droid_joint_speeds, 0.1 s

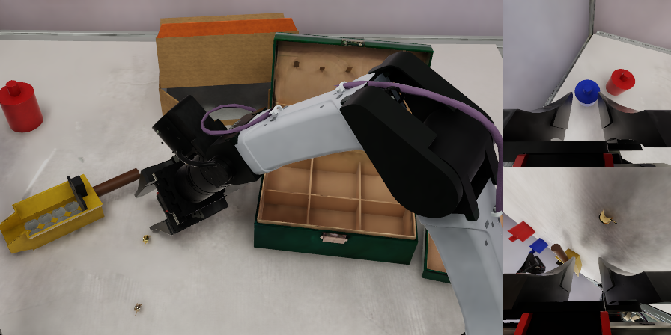R joints 54 123 79 -11 1 106, 284 146 25, 36 46 -81, -68 -47 -56, 49. L joints 20 96 35 44 -1 0, 409 474 98, 88 38 -27, 40 -92 1, 49. Camera -246 -5 699, 67 0 -74, 1 -100 1

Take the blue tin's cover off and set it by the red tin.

[0.02, 0.06, 0.04, 0.10, -0.01, -0.02, 0.39, 0.00, 0.00, 0.02, -0.01, -0.01, -0.02, 0.40]
